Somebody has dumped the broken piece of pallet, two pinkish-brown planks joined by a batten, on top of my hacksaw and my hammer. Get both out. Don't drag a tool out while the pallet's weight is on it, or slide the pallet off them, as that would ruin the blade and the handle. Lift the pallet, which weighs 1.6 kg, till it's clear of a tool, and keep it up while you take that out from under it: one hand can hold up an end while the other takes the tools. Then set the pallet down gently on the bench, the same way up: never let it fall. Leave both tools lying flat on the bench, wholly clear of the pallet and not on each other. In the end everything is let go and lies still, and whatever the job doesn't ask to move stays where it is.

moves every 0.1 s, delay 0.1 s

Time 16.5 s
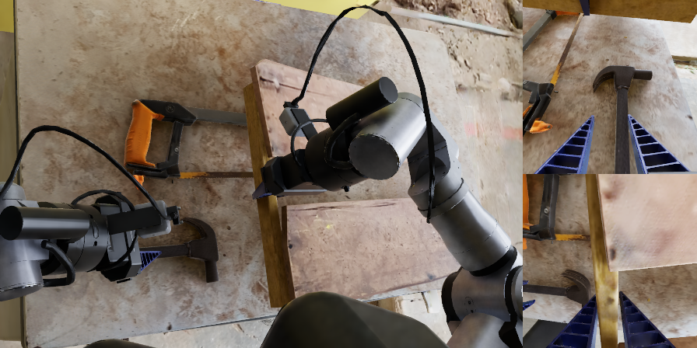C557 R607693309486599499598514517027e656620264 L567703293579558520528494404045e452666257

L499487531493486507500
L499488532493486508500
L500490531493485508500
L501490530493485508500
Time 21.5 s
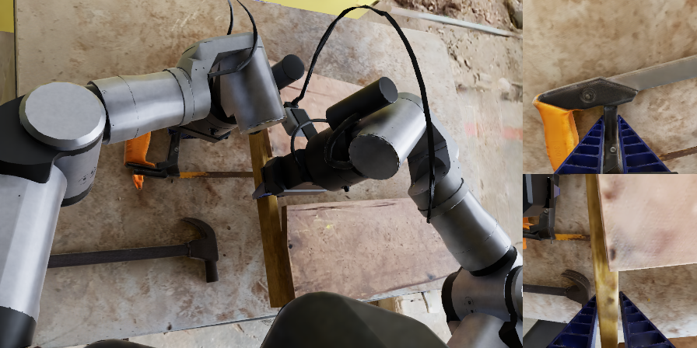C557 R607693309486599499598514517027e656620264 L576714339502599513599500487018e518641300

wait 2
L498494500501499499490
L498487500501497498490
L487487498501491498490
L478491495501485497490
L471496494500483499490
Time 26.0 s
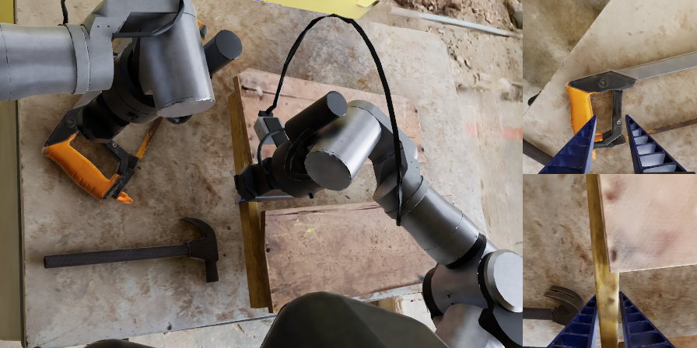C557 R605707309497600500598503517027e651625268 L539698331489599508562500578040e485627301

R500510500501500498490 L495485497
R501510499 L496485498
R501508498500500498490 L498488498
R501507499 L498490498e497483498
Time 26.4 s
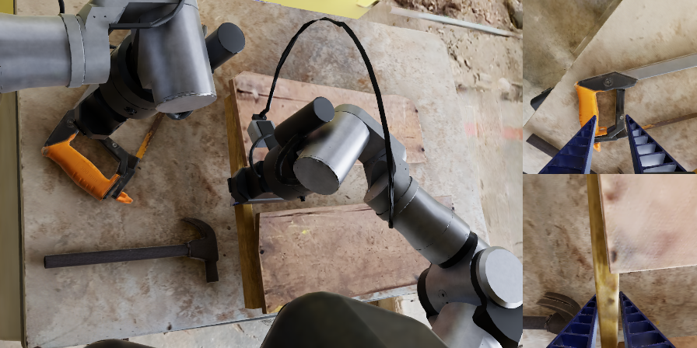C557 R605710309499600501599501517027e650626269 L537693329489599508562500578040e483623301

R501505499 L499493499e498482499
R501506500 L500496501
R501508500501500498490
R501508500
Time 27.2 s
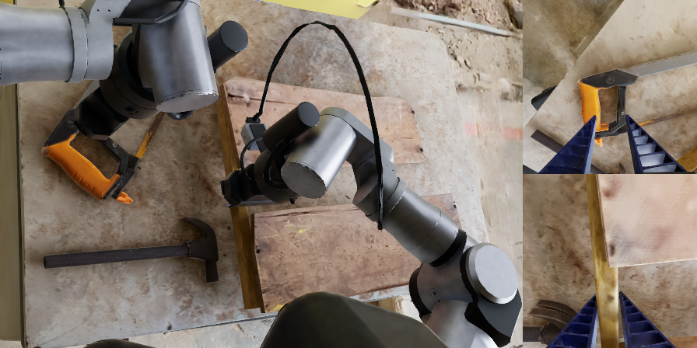C557 R605713309502600501599498517027e649628269 L537692329489599509562500578040e483618300

R502504500
R502504500
R502504500
R502504500
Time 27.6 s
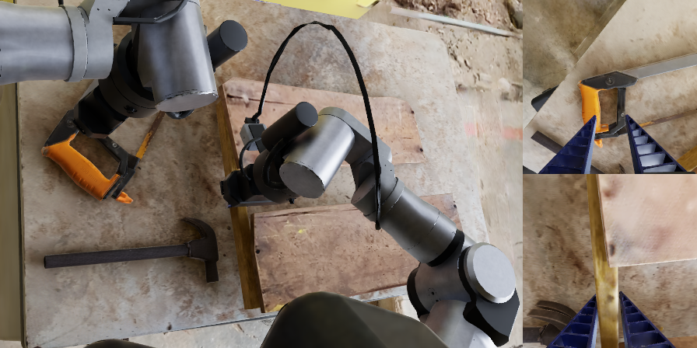C557 R605713309502600501599498517027e649629270 L537692329489599509562500578040e483618300

R502504500
R502504500
R502504500
R502504500500500500520
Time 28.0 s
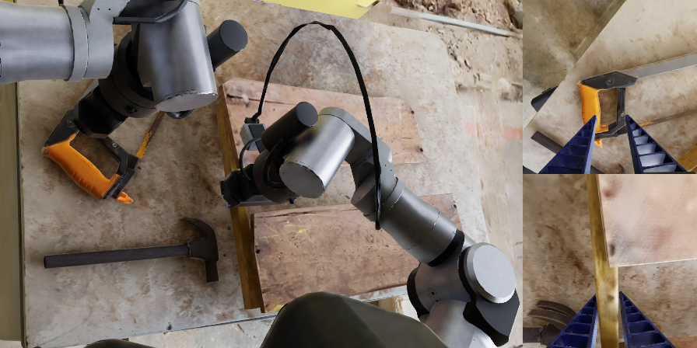C557 R605713309501600501599498517028e649629270 L537692329489599509562500578040e483617300

R502504500500500500520
R502504500500500499516
R504502499
R503501499
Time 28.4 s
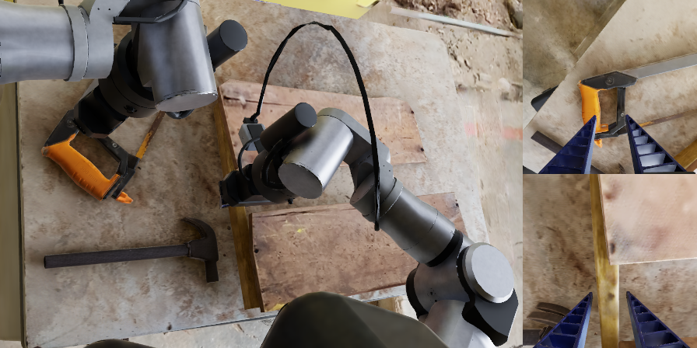C557 R605714309501600502599498517045e649629270 L537692329489599509562500578040e483617300

R503501499
R502501499
R501493499
R501485500
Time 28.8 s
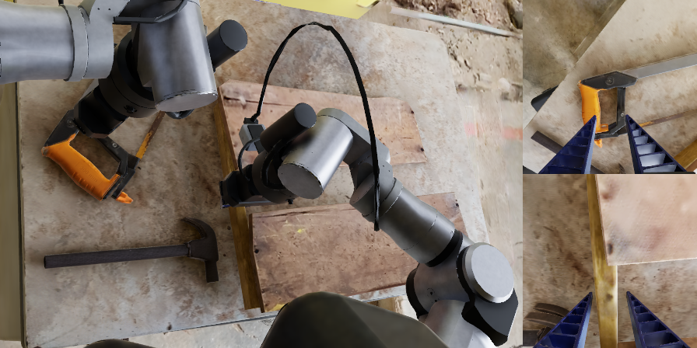C557 R606714309502600501599498517045e649628270 L537692329489599509562500578040e483617300

R499474501
R497467503
R497460505
R498456505
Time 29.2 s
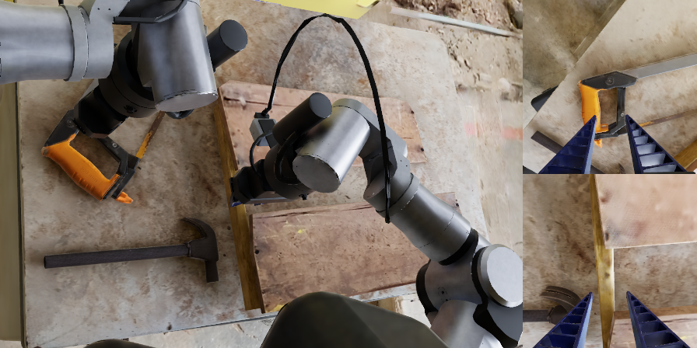C557 R606701308503600500599498516045e649623269 L537692329489599509562500578040e483617300

R498455505
R497455506
R497473505
R498490504
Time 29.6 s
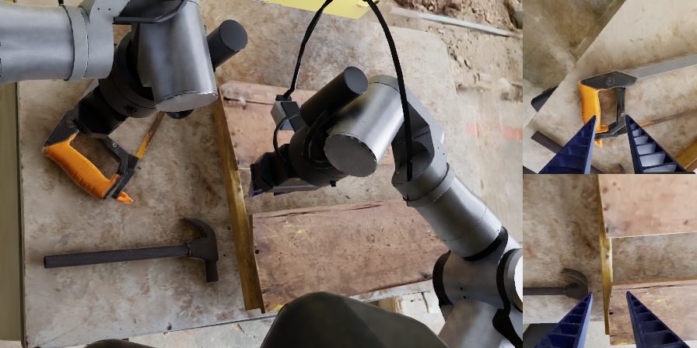C557 R605686310502600501599498517045e649616269 L537692329489599509562500578040e483617300

R499499501
R499499502
R499499502
R499499501
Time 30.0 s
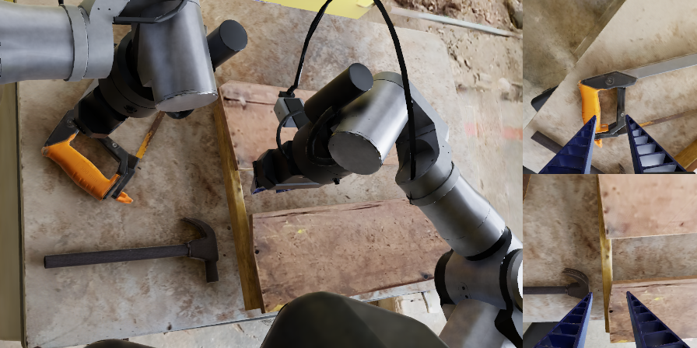C557 R605686310502600501599498517045e649615269 L537692329489599509562500578040e483617300

hold
hold
hold
hold
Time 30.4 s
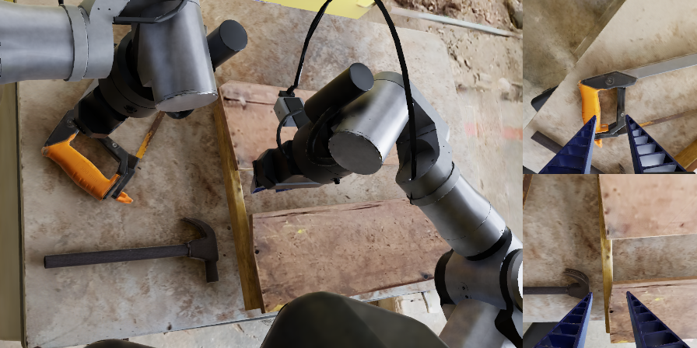C557 R605686310502600501599498517045e649615269 L537692329489599509562500578040e483617300

hold
hold
hold
hold
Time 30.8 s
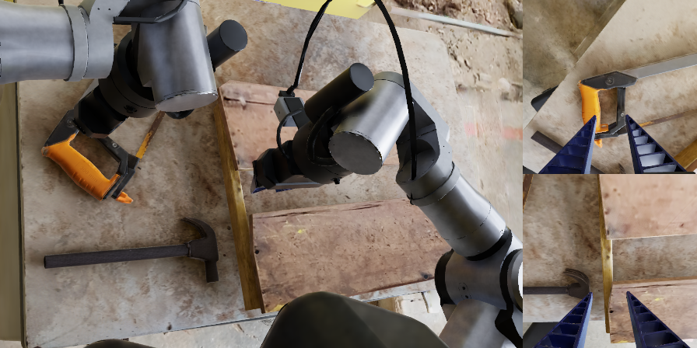C557 R605686310502600501599498517045e649615269 L537692329489599509562500578040e483617300

done
